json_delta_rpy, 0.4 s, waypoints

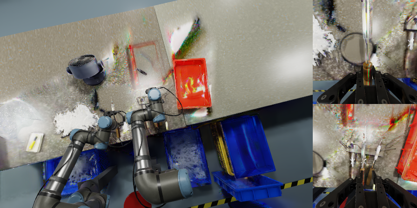R 527 -388 150, -1 0 -100, 5 -100 0, 32. L 441 -70 110, 0 0 -100, -2 -100 0, 29. Camera 320 -351 1340, 18 -4 -98, -22 -98 0

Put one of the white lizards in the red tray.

{"right": {"position": {"x": -5.8, "y": 81.6, "z": -67.0}, "rotation": {"roll": 0.6, "pitch": -0.1, "yaw": 1.1}, "grip": 0.37}, "left": {"position": {"x": 0.6, "y": 30.6, "z": 2.3}, "rotation": {"roll": 0.0, "pitch": -0.4, "yaw": 0.0}, "grip": 0.00}}
